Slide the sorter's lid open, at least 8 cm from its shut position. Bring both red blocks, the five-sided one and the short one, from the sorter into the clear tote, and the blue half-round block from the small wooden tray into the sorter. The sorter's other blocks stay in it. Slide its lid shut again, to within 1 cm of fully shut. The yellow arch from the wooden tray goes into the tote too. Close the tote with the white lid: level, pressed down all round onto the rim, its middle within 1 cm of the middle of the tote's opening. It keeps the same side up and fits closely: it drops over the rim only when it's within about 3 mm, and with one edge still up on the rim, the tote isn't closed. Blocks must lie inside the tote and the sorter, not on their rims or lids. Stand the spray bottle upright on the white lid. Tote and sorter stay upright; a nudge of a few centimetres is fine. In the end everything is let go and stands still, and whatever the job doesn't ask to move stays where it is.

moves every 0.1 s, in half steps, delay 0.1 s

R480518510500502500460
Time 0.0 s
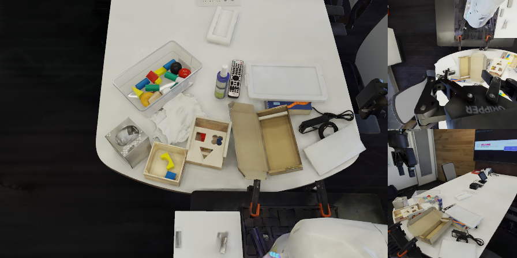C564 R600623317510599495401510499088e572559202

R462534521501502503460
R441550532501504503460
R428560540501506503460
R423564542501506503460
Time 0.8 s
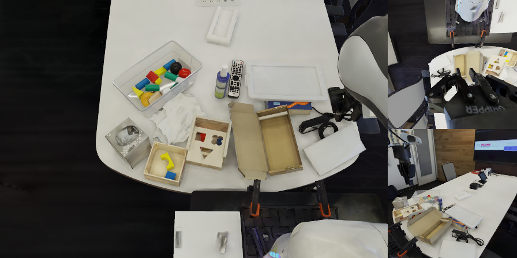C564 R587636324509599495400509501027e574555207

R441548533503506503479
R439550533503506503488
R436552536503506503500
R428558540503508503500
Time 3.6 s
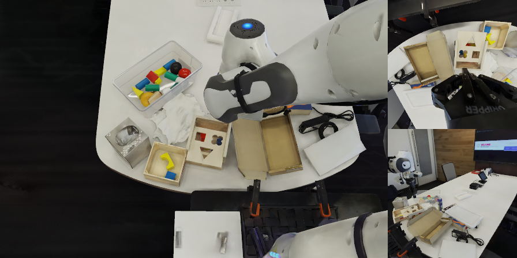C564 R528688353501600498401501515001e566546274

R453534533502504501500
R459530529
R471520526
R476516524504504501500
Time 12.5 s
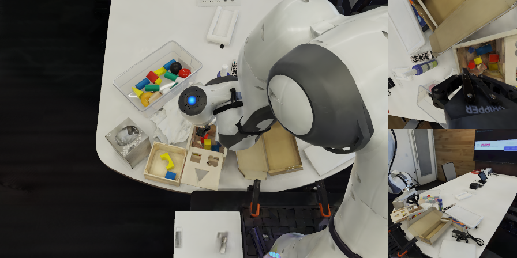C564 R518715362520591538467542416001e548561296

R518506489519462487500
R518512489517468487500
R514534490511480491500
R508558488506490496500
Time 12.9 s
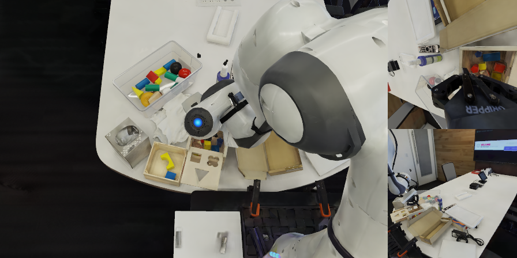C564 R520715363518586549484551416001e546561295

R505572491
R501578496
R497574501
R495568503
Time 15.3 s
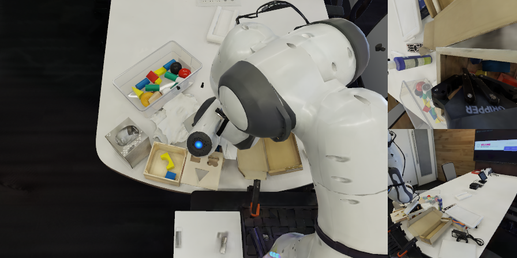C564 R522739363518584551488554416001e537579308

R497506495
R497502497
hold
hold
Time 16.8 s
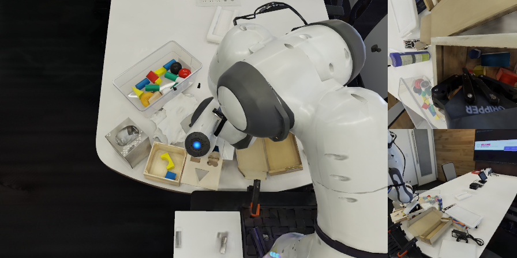C564 R518740363515585551487553416001e537579308

R509442499
R512430495
R514424490
R516422484495502496500
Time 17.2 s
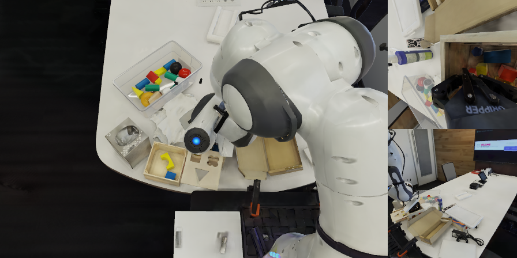C564 R517734364515585551487553416001e539575306

R517422480495502496500
R517408480495502496500
R517392480
R511404480491514503500
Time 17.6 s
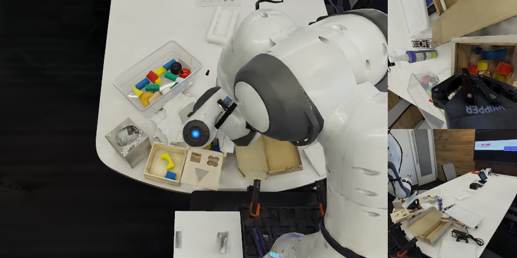C564 R516726364515585550486552415001e542569302

R507422477484526510500
R504448476479536514500
R501468477475540517500
R497482476473542519500
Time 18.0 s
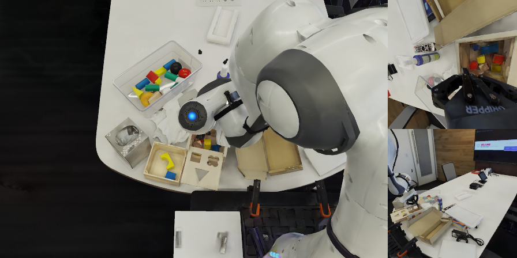C564 R515716363516589542472545415001e547562297

R493488475473542519500
R491490476473540519500
R491488476474540521500
R490488478474540521500
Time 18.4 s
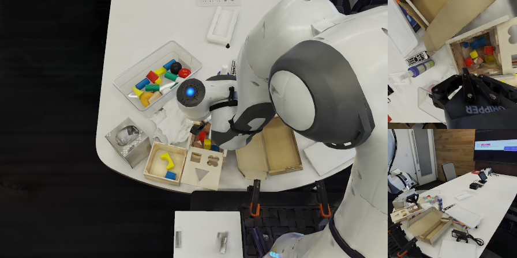C564 R513715362515595527448530420001e550562299

R492486479475540519500
R492488479475540519500
R492488479473540519500
R495492477476536515500
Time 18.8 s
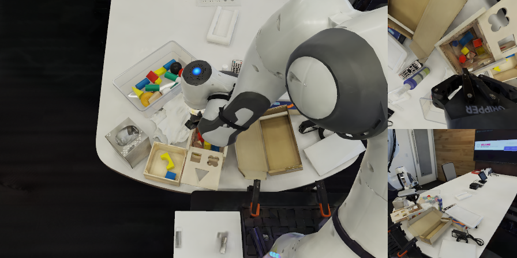C564 R509714361506599511427512433001e556561301

R497494478477532512500
R498498480481522506500
R498500480484516505500
R499502483489508503500
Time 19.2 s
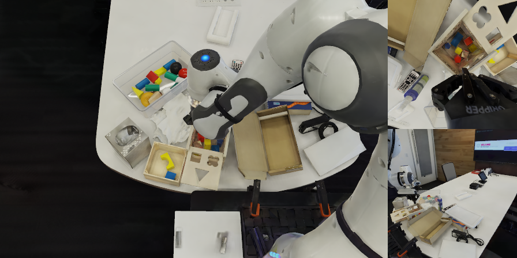C564 R509713360501600504418503443001e560561302

R501504485491504501500
R502504486492500499500
R502504486492500498500
R504504489492498498500
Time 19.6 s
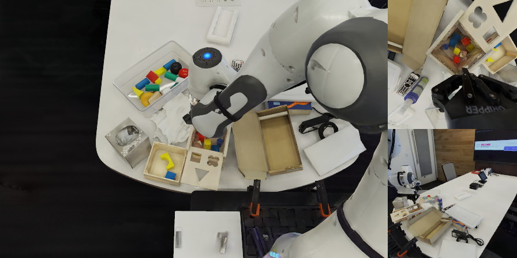C564 R508713359499600503416501446001e561561302

R504504489492498498500
R503502490
R501502496
hold
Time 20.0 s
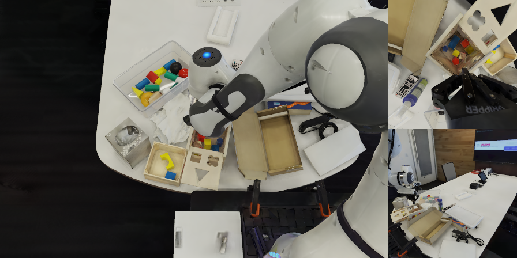C564 R509713358500600500416500446001e560561302

hold
hold
hold
hold
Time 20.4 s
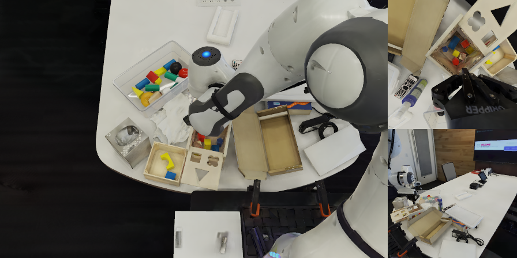C564 R509713358500600499416500445001e560561302

hold
R504500499507502504535
R506502500515502507535
R512504502525506514532
R520508498536508520524
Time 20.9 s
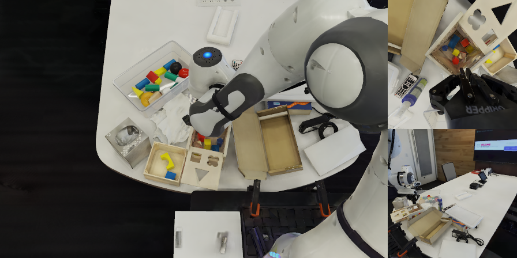C564 R509714359497600503416499446021e559562302

R523506493541508524515
R519506481537508522506
R509494480531506521500
R498502480525506519500
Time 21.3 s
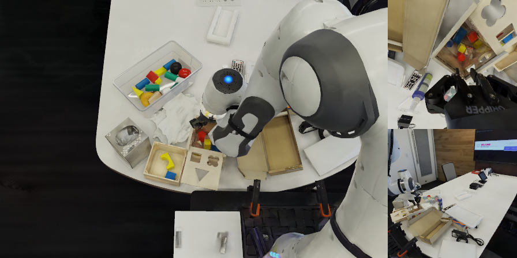C564 R513716361490597520414502448036e552563301

R497514484524504518500
R499540489517504514500
R501562490510504509500
R502572494506502506500
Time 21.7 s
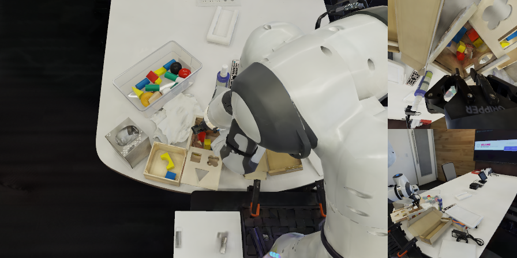C564 R513719359484594530413501450036e539567298

R500570500505500504500
R498562506505500504500
R493554508505498504500
R489542507507498504500
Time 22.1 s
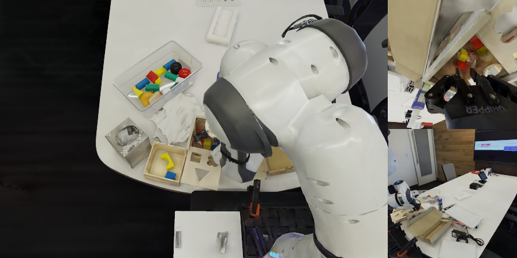C564 R515730358484594530413501451036e531577302

R486534506504498506500
R482528505504498506500e490534518
R481524506504498506500e496530518
R484512505504498506500
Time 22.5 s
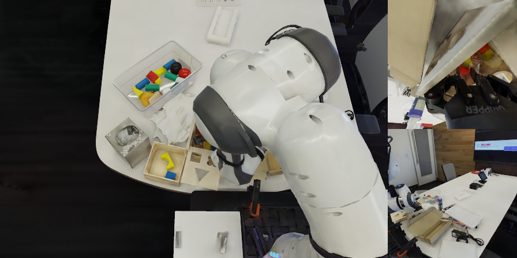C564 R514737358485594531413502451036e528583305

R490510505504498506500
R494508506504498506500
R494508506504498508500
R492510506504498508500
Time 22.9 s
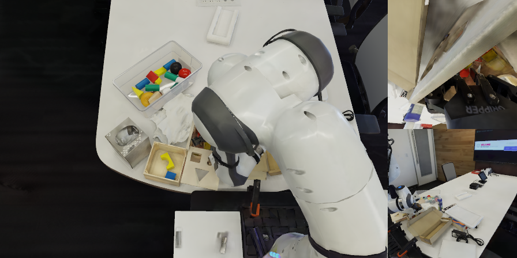C564 R514740359485594531413502451036e527586307

R494512504504498508500
R492512504504498506500e509518518
R493506502503498505500e508512515
R493500502503498505500
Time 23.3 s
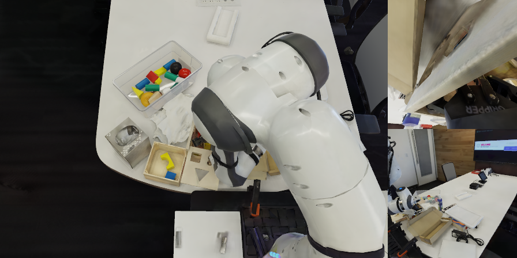C564 R514743359485594531413502451036e527589308

R495494503503498505500
R494494500503498505500
R494494498503498505500
R494494498503498505500
R494494498
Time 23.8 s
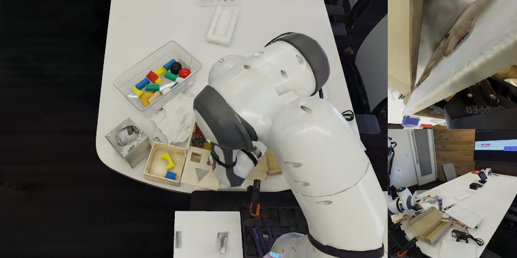C564 R513743360484594532413502451036e528589309

R496496499
R499496497
R499496497
R501498498
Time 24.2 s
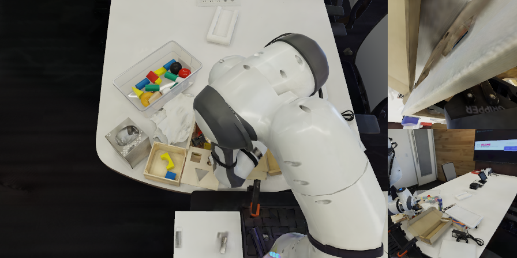C564 R513743360482593533413501451036e528590309

R501498496
R501498496
R501498496
hold
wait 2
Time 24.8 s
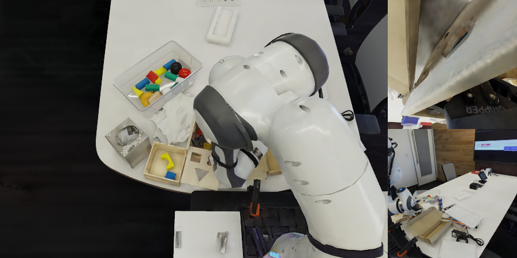C564 R513743360482593532413500450036e528590309

hold
hold
R500498500500500500465
R500498500500500500465
R500498500500500500468
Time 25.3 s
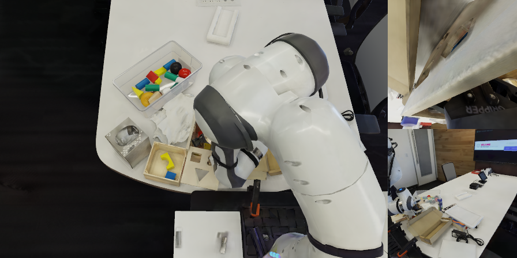C564 R513743359482593532413500450028e528590309

R500498500500500500477
R502498501500500500479
R502498501500500500479
R501498503500502500479
R499498502
R499498502
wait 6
R501486498
R501472496
R502458494
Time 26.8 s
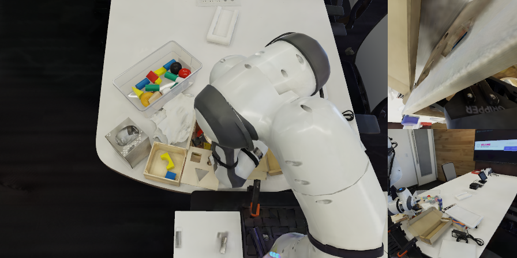C564 R513742360481593532413500451022e529589309

R502450492
R504444493
R505440491
R506424489497498495490
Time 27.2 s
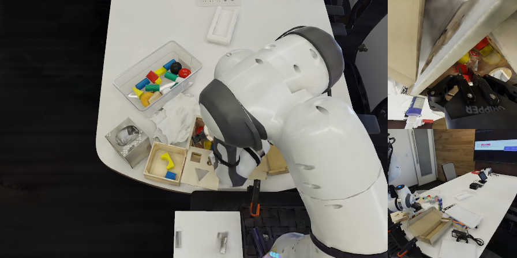C564 R512735360480592534412499452022e531583307

R506410489497496495490e551406453
R506384487497496495490e569386436
R506364487497496495490
R508348488497496495490
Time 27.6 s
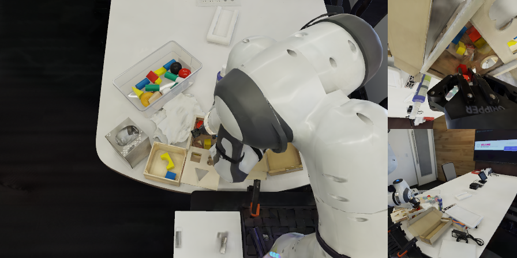C564 R512723360481592534412499453022e537571301

R510336489499494496490
R499352510499492496490
R486372531499490496490
R471422556501488496490
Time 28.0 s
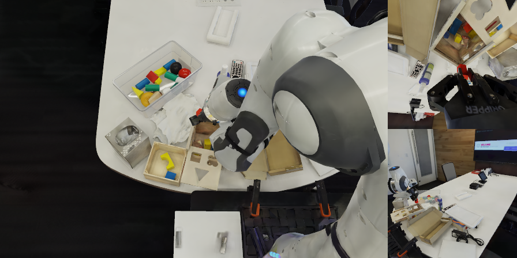C564 R510701361481592533412499452022e550556289

R463464574501488496490
R453502588501488496490
R456520570499490496490
R450530576499488496490
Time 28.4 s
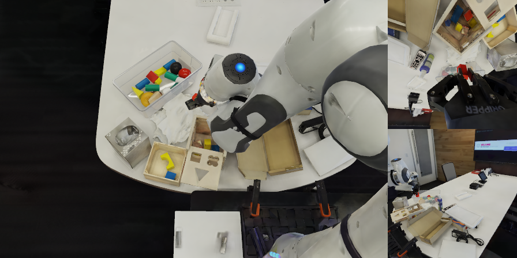C564 R506692369480592534414500449022e559552287

R444534581499488496490
R436534593501486498490
R448530578501488498490
R446532581501488498490
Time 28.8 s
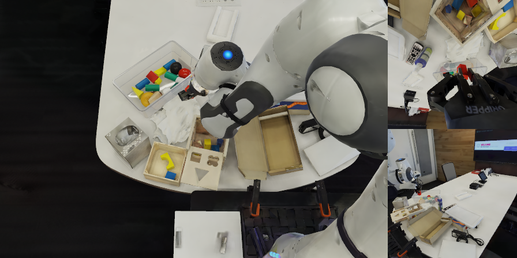C564 R500693378480592533416502445022e557556293

R443532585501488498490
R436532593501488498490
R446530577500490500490
R444532581498490499490
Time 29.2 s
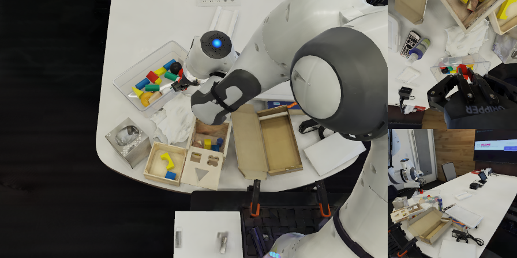C564 R493695389479592534419503442022e556562301

R441534584498490499490
R436532593498490499490
R444530576500492500490
R441532578500490500490
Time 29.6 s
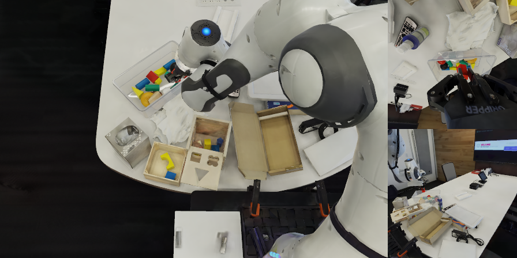C564 R488696399479592534421504439022e555568307

R440534581498490499490
R433534590497490501490
R444532576497492501490
R447534573499492502490
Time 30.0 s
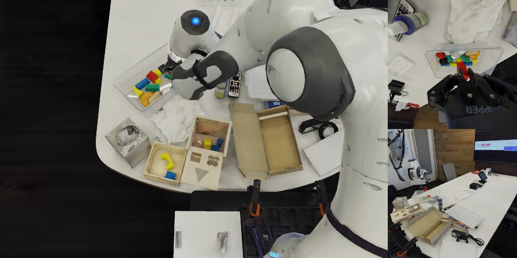C564 R482697408478592534423505436022e553574312

R451534566499492502490
R453532561497492501490
R455530555497492501490
R459528548497494503490
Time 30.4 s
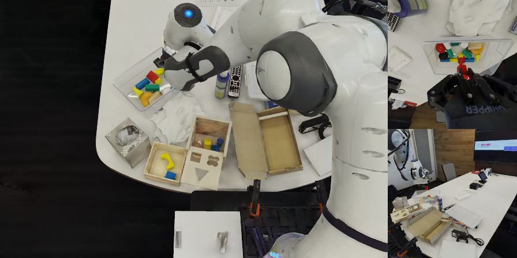C564 R477699415478591534425506434022e551580317

R467526538497496503490
R473526531
R474526527
R475524526497496501490
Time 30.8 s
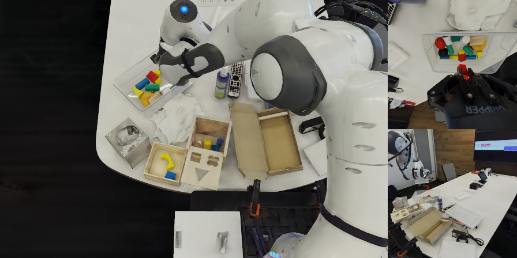C564 R474700420477591534426506433022e550585319

R475524526497494501490
R476524524497494501490
R476524522496496501490
R478524516
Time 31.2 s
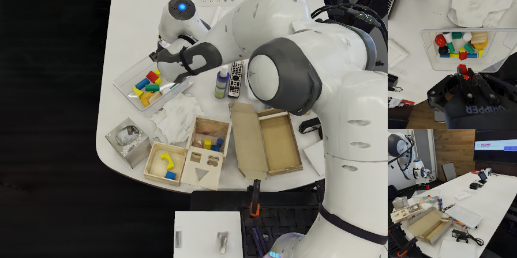C564 R473700423477591534427507432022e550587320

R481522513
R483522507
R486522506
R486522504
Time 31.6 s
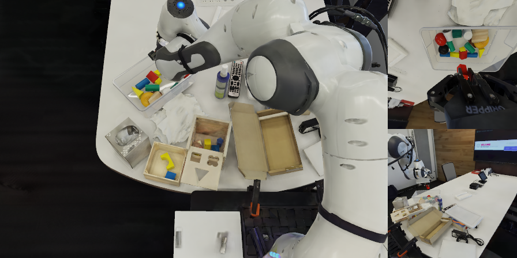C564 R472700424477591534427507432022e549589321

R486520504
R488518505
R491514503
R495508503
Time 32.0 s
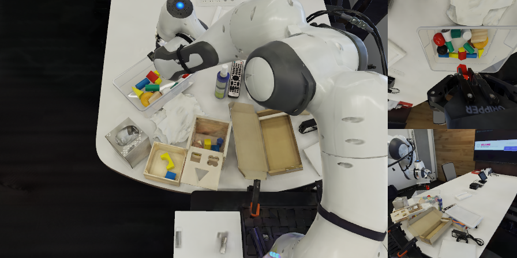C564 R471702424476592532427505432022e549591322

hold
hold
R501494498
R501496498
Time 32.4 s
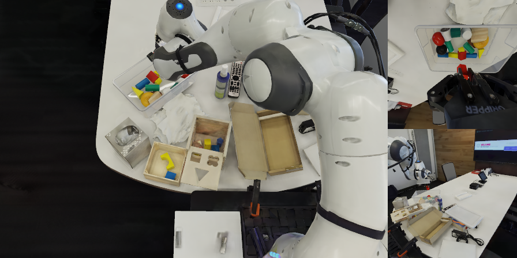C564 R470703425476592532427505431022e549593322

R503496497
R503498497
R503498497
R503498497
R503498497
R503498497
R509524499
R515548501
R522576505
R525598508
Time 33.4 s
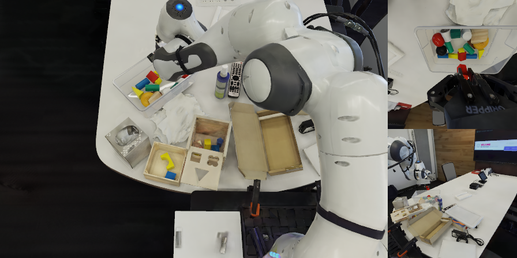C564 R471707424477592531427505431022e549595323

R520606515
R514608521507500504490
R508602526506500506490
R504590527509500505490
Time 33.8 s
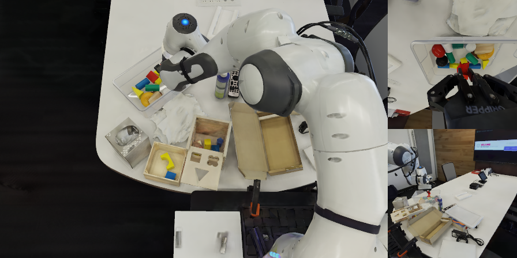C564 R476720423478593529427504432022e548600325

R498564527509500505490
R496552526509498505490
R493544523508498502490
R493540521508498502490
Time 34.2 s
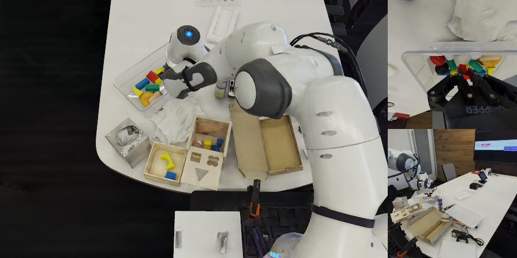C564 R477730424477593529427503432022e548608327

R491540520508500502490
R492530518508500502490
R492528518510500503490
R492526518510500503490
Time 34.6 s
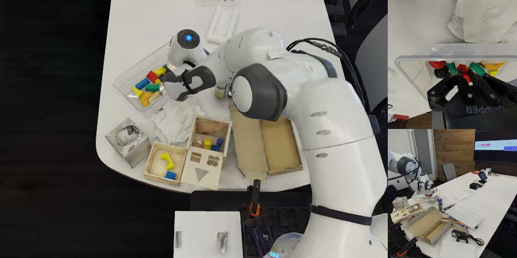C564 R477734424477593529427503432022e547612328

R493526517508500502490
R493528517507500504490
R495528515507500504490
R495524515507500504490
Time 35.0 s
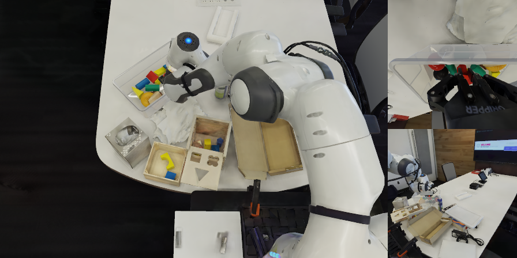C564 R477737424477593529427503432022e547614328

R493518515508498502490
R493514515508498502490
R493510515508498502519
R493508515508500502519
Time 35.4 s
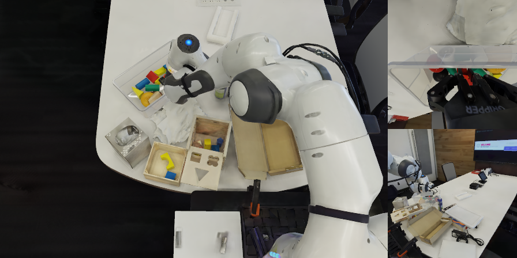C564 R477738424477593529427503432022e547616328

R496508513507500504519
R496510511506500502511
R498510508
R498506506
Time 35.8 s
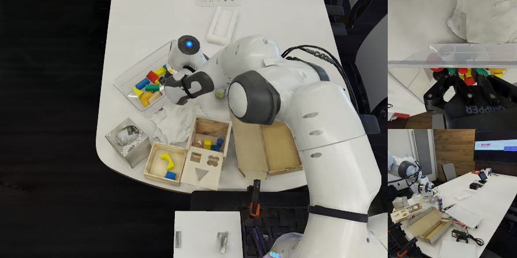C564 R476739426476592531427504432041e546618328

hold
hold
R502496501
R503498499
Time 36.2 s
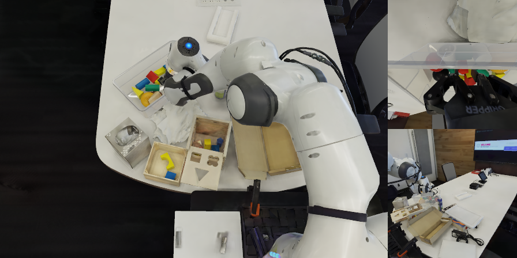C564 R476740426476591532427505432041e546619328

R503498497
R503498497
R503498497
R503498497
R503498497
R503498497
R503498497
R503498497
R503498497
R503498497
R503498497
R503498497
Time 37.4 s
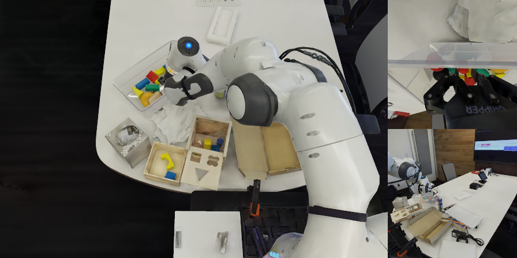C564 R476739427476591532427505432041e546619328

R503498497
R501498496
R501498496
hold
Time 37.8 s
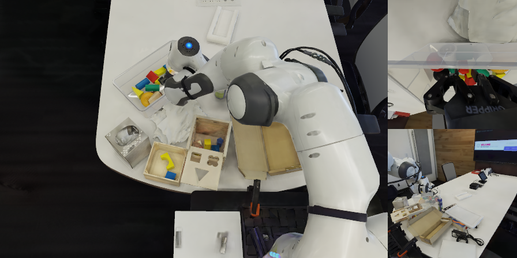C564 R476739427476592532427505432041e546619328

hold
hold
hold
R501474496
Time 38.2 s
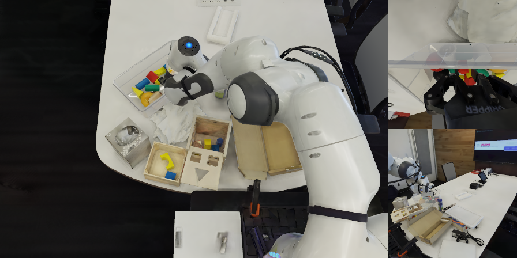C564 R476739426476592532427505432041e546618328

R502448494
R504406489
R506372481
R512352470497502501500
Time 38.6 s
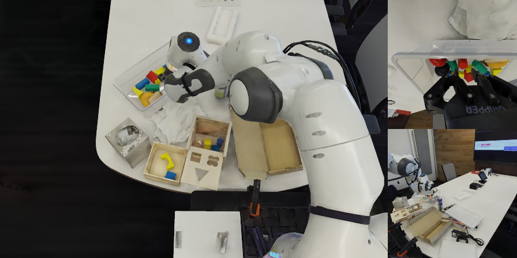C564 R476732427476591533427505432041e547612327

R518342457496504501500
R531368436489520501500
R543396419485534501500
R550436411480544502500
